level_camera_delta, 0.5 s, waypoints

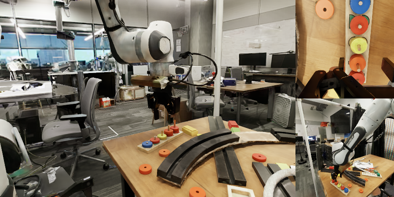R 53 222 648, 1 100 1, -72 1 69, 60. Camera 305, -1 21 98, 100 2 0

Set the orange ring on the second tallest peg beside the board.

R521536519499499501499
